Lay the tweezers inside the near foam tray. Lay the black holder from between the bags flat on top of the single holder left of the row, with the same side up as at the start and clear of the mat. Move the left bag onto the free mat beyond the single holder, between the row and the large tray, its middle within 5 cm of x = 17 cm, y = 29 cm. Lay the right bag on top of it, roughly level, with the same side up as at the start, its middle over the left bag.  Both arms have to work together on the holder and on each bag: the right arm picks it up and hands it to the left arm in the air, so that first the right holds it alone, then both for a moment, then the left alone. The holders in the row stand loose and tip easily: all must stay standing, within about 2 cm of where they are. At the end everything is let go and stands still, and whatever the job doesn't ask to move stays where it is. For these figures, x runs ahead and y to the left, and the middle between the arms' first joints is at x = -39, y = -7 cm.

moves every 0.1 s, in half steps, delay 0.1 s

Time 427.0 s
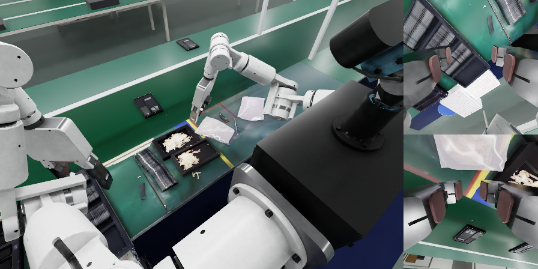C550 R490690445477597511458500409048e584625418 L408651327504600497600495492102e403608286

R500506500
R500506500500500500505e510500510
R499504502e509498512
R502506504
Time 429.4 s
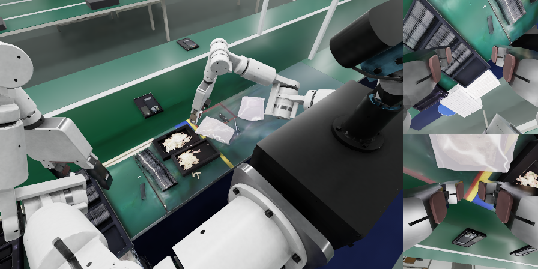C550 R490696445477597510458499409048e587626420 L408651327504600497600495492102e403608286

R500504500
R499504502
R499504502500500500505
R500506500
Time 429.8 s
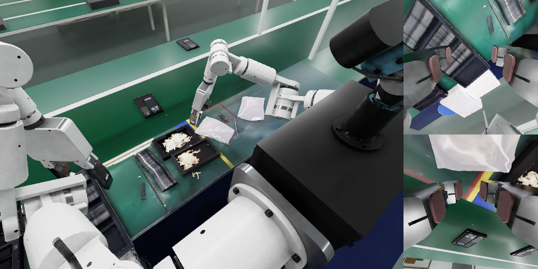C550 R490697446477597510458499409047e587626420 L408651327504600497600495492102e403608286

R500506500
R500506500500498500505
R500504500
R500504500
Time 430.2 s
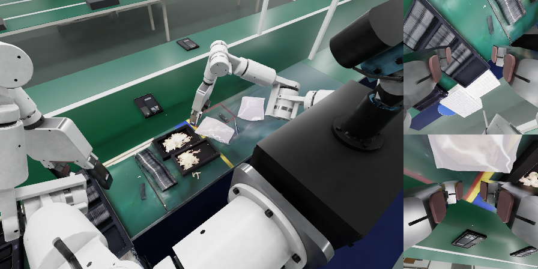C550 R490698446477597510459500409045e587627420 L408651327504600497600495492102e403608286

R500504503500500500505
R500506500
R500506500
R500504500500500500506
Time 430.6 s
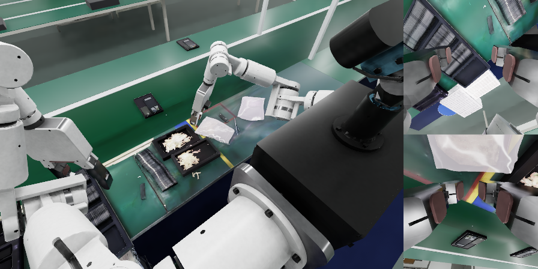C550 R490699446477597510459499409045e587627420 L408651327504600497600495492102e403608286

R500504500
R500504500
R500504500
R500506500
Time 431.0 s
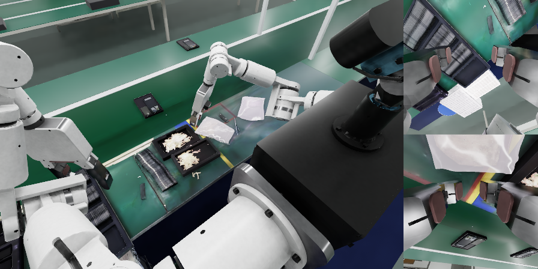C550 R490699446476597510459499409048e588628420 L408651327504600497600495492102e403608286

R500506500
R500504500
R500504500
R500504500
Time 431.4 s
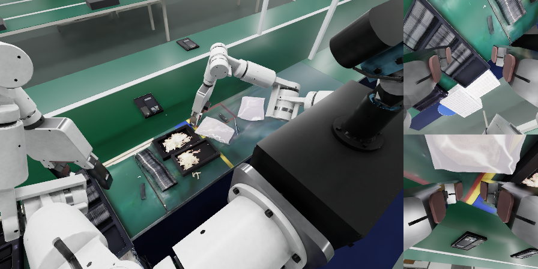C550 R490700446476597510459499409046e588628419 L408651327504600497600495492102e403608286

R500504500
R500504500
R500504500
R500506500
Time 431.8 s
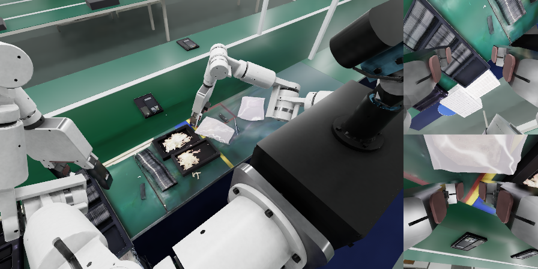C550 R490701446476597510459499409045e588628419 L408651327504600497600495492102e403608286

R500506500
R504504505e508500509
R500500500
R500500500
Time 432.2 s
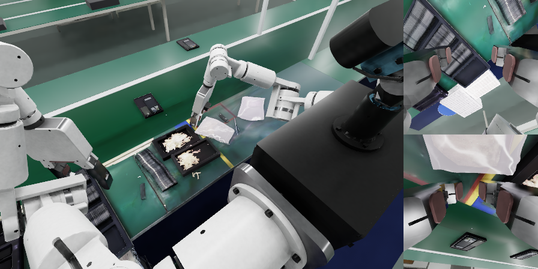C550 R489701445476597510459499409048e588628420 L408651327504600497600495492102e403608286

R507500508
R504494501
hold
hold
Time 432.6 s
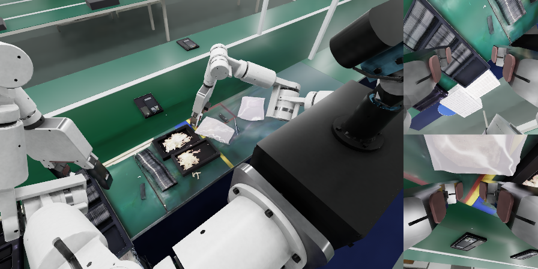C550 R490701445477597510459500409047e588628420 L408651327504600497600495492102e403608286

hold
hold
R500500500500500500506
hold
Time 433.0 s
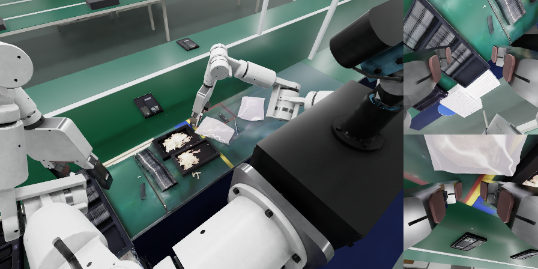C550 R490701445477597510459500409047e588628420 L408651327504600497600495492102e403608286

hold
R518496493500500500508 L516504512503496492500
R534492488 L535506524505494484500
R548494483500508497500 L566508542507490470500e490502480
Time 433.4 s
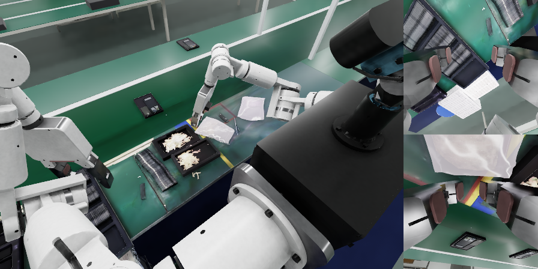C550 R492700444477597510459500409043e589629420 L410651328508600498600492494102e403609286

R559500482496518495507 L591512558510484460500e492514474
R561502476495522494500 L600514563511480456500
R563502472496524492500 L607518568513480452500
R562502467494524491506 L612518571514480451500
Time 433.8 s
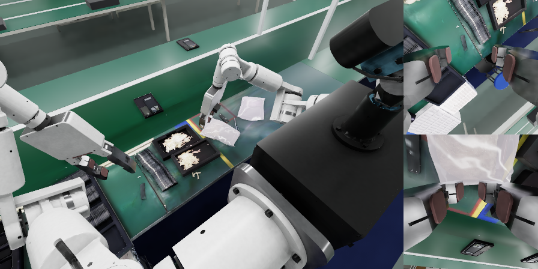C550 R505699440483598511446500416045e593634419 L430653341536593509593463504102e404615283

R562502464493524492500 L614520571513480450500
R560502460493522492500 L614520571513480450500
R558504456493520492506 L614520568513482450500
R553502450492516494500 L617520570514482448500
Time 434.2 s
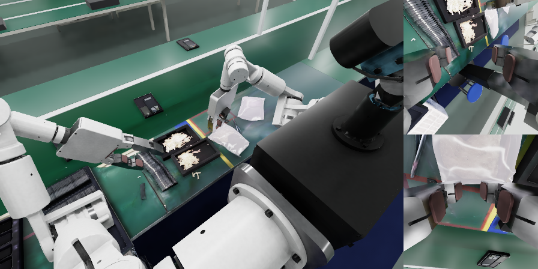C550 R521700432492599509430501428044e594639416 L457657360568568528568427511102e418637279

R547502448492512494500e509514492 L616522569511480448500
R542502444493506492506e506510495 L614520568513480450500
R543502442493500492500 L618522569513480450500
R539502442492498494500 L611520566512482451500
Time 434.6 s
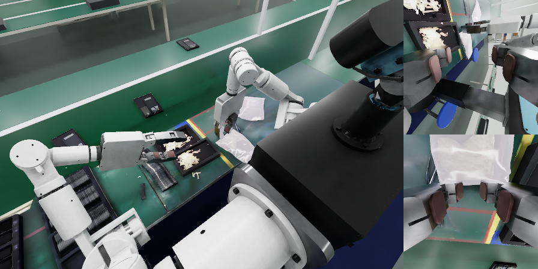C550 R530700422497600504426501432044e595642413 L479660374582539543539408510102e437656275

R535504444492498494506 L604516558511484456500
R520502467 L576512542507488468500
R504500491e508492516 L552510527504492478500
R498464503499500502506e494470531 L525504514503496490500
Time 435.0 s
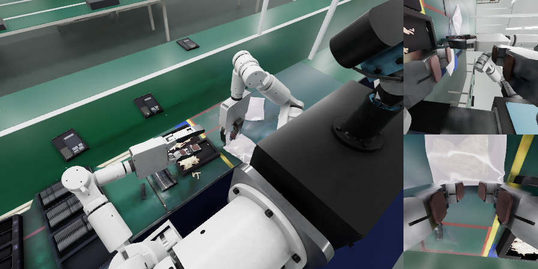C550 R535700412500600499427500432045e595644410 L498663385584512554510401506102e461668270

R496426515 L509500502e493506480
R514430518479498522510 Le480504477
R535448524459494542515
R550464530454496548500
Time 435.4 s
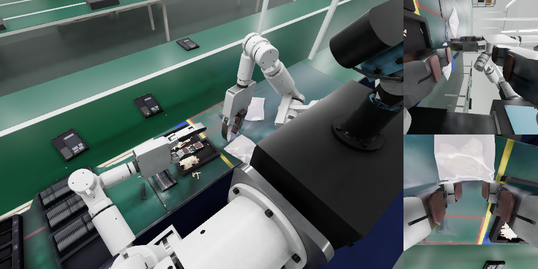C550 R537688414489599488430484431056e599642417 L499662387583509555507400505102e462669267

R554472535454498548500
R562480521454498548500 Le485502484
R566484512451500548507 Le483502482
R586500472454508545500 L501504498
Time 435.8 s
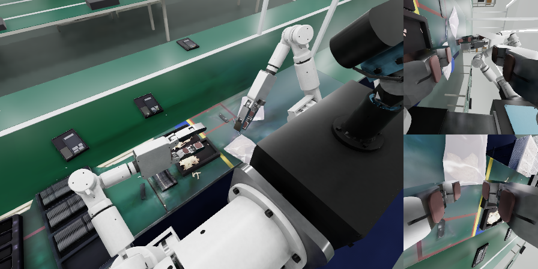C550 R550682418454574451451432445055e630656416 L499662386583509555507400505102e461669266

R602512434458516543500
R608524416460518540506
R606526412462518537500
R586522425471516528500
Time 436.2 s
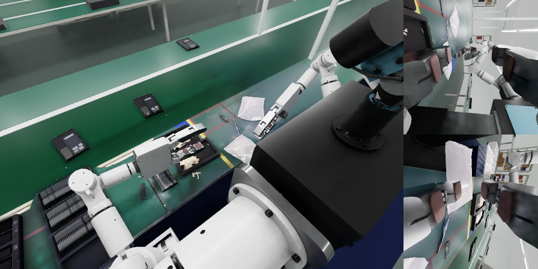C550 R572685402429539441472408473055e653669395 L499663386583509555507400505102e460669265

R566518442477512520505 Le488500489
R534510471487506510500 Le488500489
R509504492
hold
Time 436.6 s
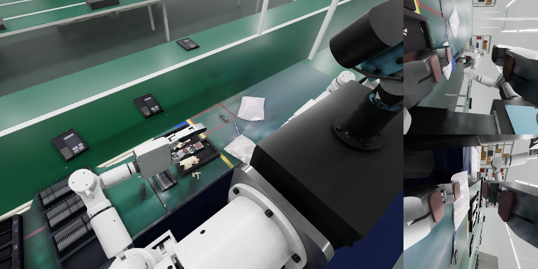C550 R580687395423526442479403484057e663672380 L499663386583509555507400505102e459669264

hold
R500500500500500500506
hold
hold
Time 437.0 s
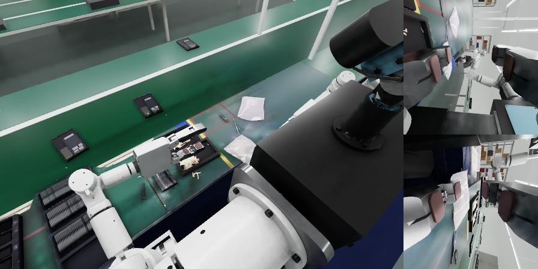C550 R580687395423526442479403484054e662672380 L499663386583509555507400505102e459669264

R500500500500500500507
hold
hold
R500500500500500500506
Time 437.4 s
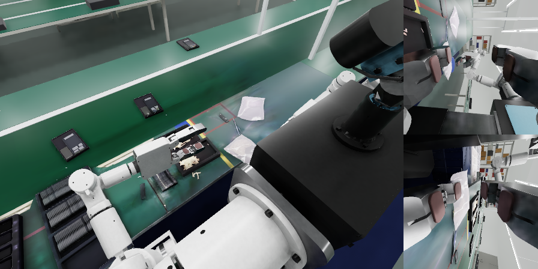C550 R580687395423526442479403484058e662672380 L499663386583509555507400505102e459669264

hold
hold
R500500500500500500505
hold
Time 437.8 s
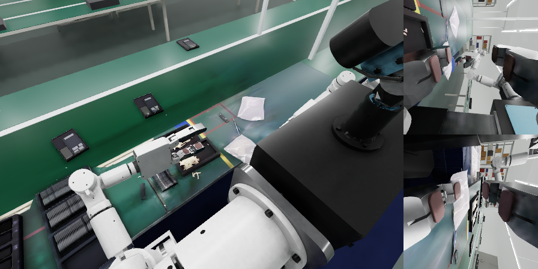C550 R580687395423526442479403484055e662672380 L499663386583509555507400505102e459669264

hold
hold
hold
hold
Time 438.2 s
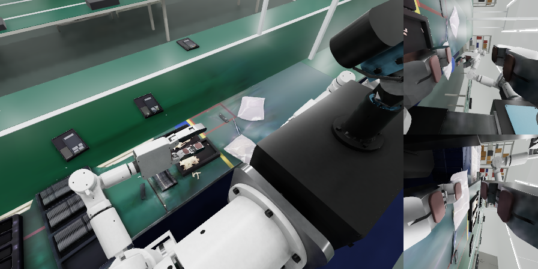C550 R580687395423526442479403484058e662672380 L499663386583509555507400505102e459669264

hold
hold
R500500500500500500506
R511530506496506505500
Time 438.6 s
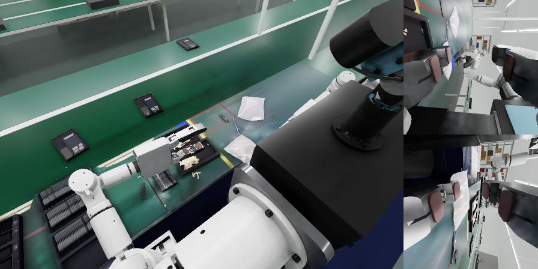C550 R580687395423526442479403484057e663673379 L499663386583509555507400505102e459669264

R520560513494512508500
R509568504491514508507
R492566497493514510500
R466538479495508506500
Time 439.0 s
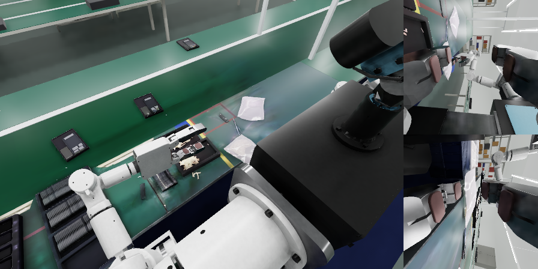C550 R581700396416518448485402489053e662673373 L499663386583509555507400505102e459669264

R446510465497502500505
R440500463
R445498464
R467498478500500500478
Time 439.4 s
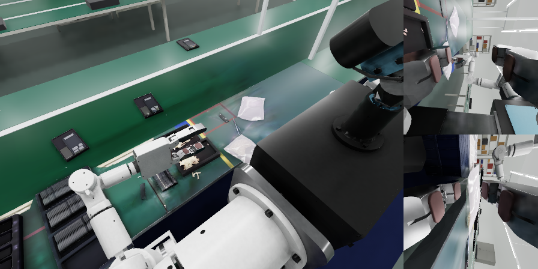C550 R571701390416517449486402490057e658675367 L499663386583509555507400505102e459669264

R490500493500500500475
R500502500500500500486
R500500500500500500491
hold
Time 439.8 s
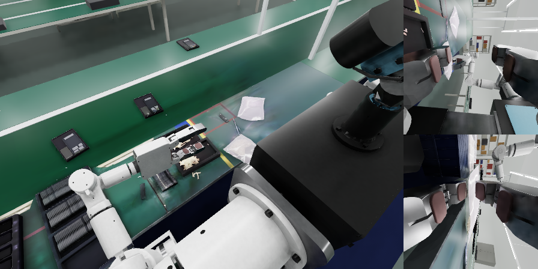C550 R568701388416517449486401491016e656675364 L499663386583509555507400505102e459669264

R500500500500500500510
R500468500499500504500
R500436500497500508500
R489424502497502508506
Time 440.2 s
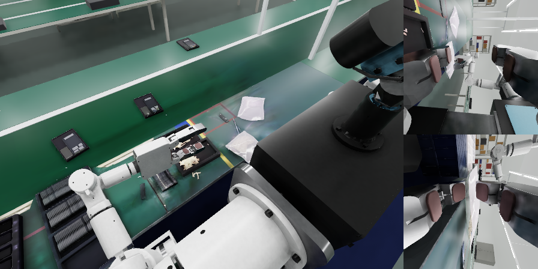C550 R568697388415515449487401492016e655675363 L499663386583509555507400505102e459669264

R478418503497504508500
R447418508497508508500
R419420512497512508506
R406426509497512508500
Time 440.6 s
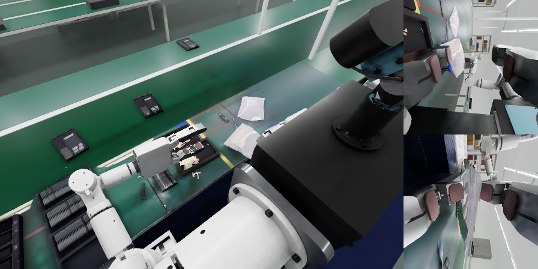C550 R558678390412509454492400496016e650675360 L499663386583509555507400505102e459669264

R396428509497514508500
R412444507498512506500
R429452504498508506500e495496476
R463474502e516498489
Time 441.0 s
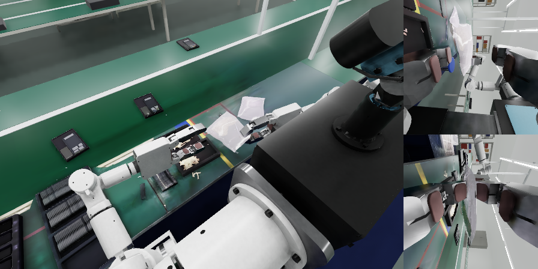C550 R538665393407503463498400499016e641675355 L499663386583509555507400505102e459669264

R495500494
hold
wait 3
L525500514500492500500
L551500526500484500500
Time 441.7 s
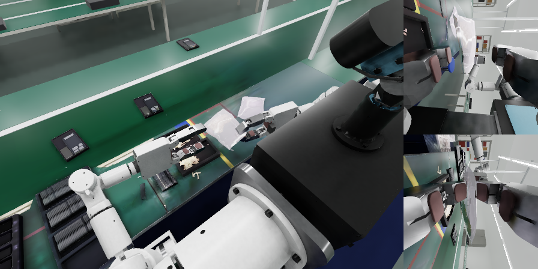C550 R537664392408503462498400499016e643675354 L500663387582509556508400505102e461670264

Re531500498 L561500528500488497492
Re540498500 L559498532500494497492e534508488
R502504497 L554500535e509504494
L552502534
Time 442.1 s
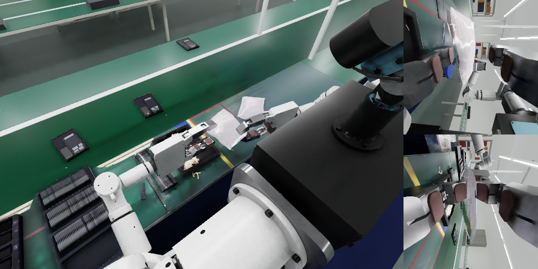C550 R538665392408503462497400499016e647675355 L513662395578508562506400505095e472673260

L527500520500500500460
Re542498501 L509498504500502500460e477500490
Re548496503 L504498498500502500483e466500485
R501504498 L500504497500500500476
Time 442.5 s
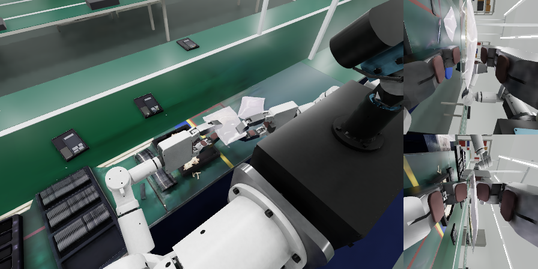C550 R538664392408503462497400499015e649675355 L517663397578509562507400505030e471673260

L500502500500500500489
L502500501500500500490
Re532496501 Le475500486
Re532496501 Le470500483
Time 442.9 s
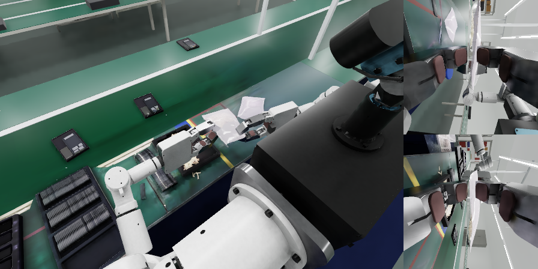C550 R537664393407503462497400499016e651675355 L516662398578508562506400505017e469673259

L501504498
hold
R500498500500502500522
R502500501500500500522
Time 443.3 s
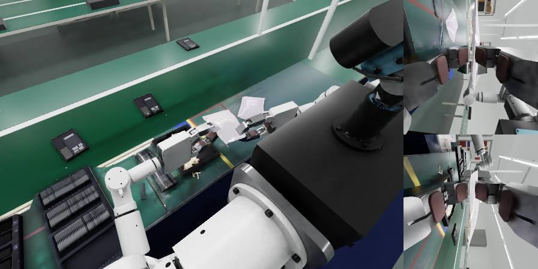C550 R538665392407503463497400499032e654674356 L517663398578508562507400505018e467673258

R500500500500500500521e521498506 Le480500490
R500500500500500500517e522498501 Le480498490
R525500506500500500505 L501504498
R543498520
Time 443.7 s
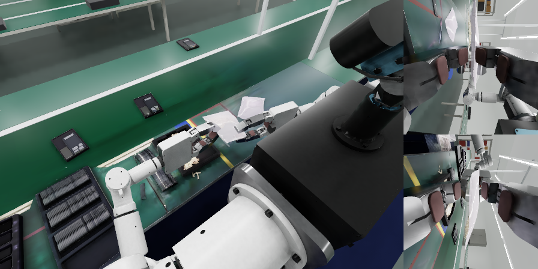C550 R538664393407503462497400499052e657674356 L517663397578508562506400505017e465673257

R564500528
R578498533501500498507
R568498533
R554498528
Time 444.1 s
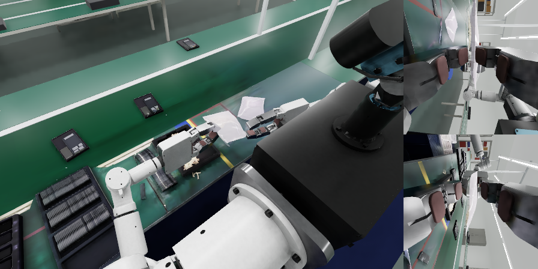C550 R554664399407504462497400498047e665673360 L517663398578508562506400505017e465673257

R529500514500500500506
R508500506
hold
R499500502500500500506
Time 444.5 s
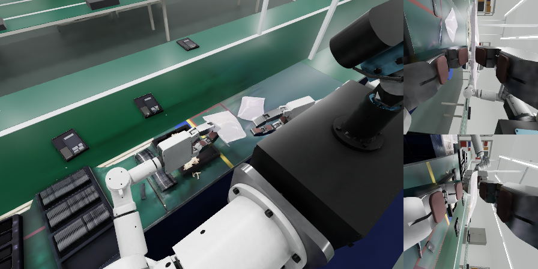C550 R558664401407504463496400498054e668672363 L517663398578508562506400505017e465673256

hold
hold
R500498500500500500507
hold
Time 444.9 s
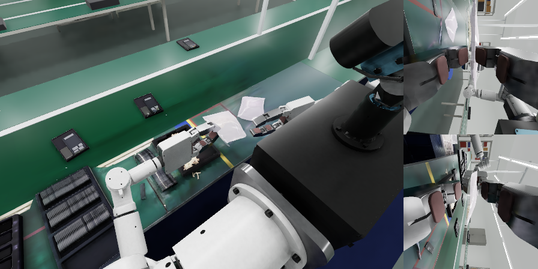C550 R557664401407504462497400498050e668672363 L517663398578508562506400505017e465673256

hold
R500500500500500500508
hold
hold
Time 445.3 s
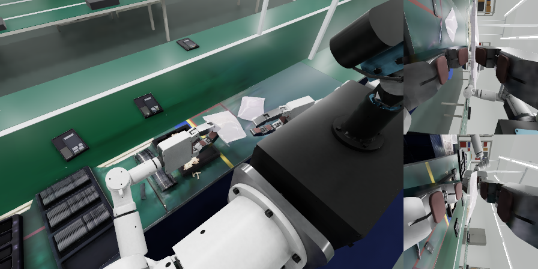C550 R557664401407504462497400498048e668672363 L517663398578508562506400505017e465673256

R500500500500500500505
hold
hold
R500500500500500500507
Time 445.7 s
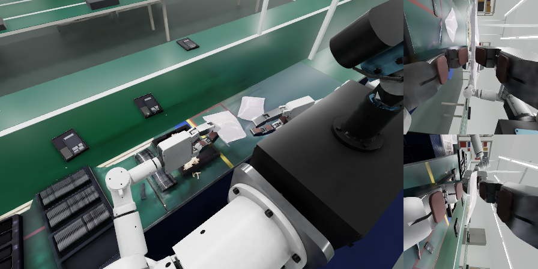C550 R557664401407504462497400498053e668672363 L517663398578508562506400505017e465673256

hold
hold
R500500500500500500506
hold
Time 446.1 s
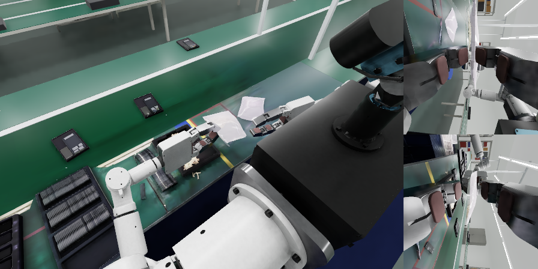C550 R557664401407504462497400498050e668672363 L517663398578508562506400505017e465673256

hold
R500500500500500500506
hold
hold
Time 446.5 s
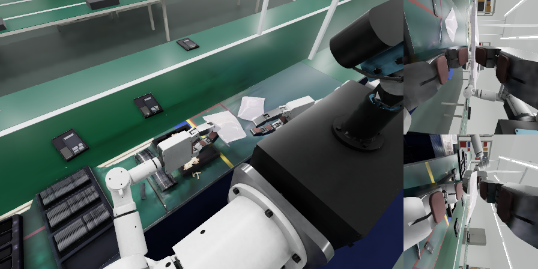C550 R557664401407504462497400498048e668672363 L517663398578508562506400505017e465673256

R500500500500500500506
hold
hold
R500500500500500500505
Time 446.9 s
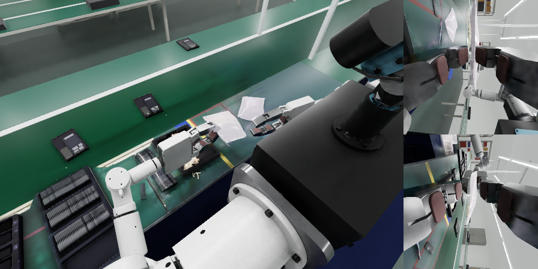C550 R557664401407504462497400498051e668672363 L517663398578508562506400505017e465673256

hold
hold
hold
hold
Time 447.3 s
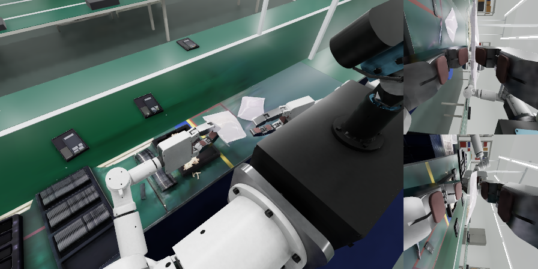C550 R557664401407504462497400498047e668672363 L517663398578508562506400505017e465673256

R500500500500502500505
hold
hold
hold
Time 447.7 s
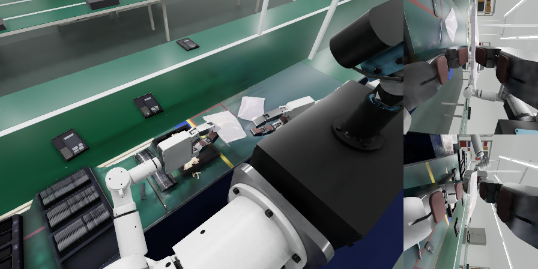C550 R558664400407504463497400498050e668672362 L517663398578508562506400505017e465673256

hold
hold
hold
hold
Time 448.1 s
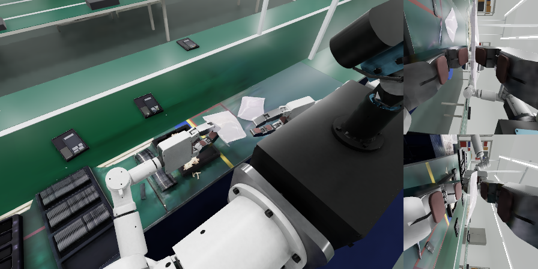C550 R558664400407504463497400498053e668672362 L517663398578508562506400505017e465673256

hold
hold
hold
R507502528504494491500 L477500490499498502500
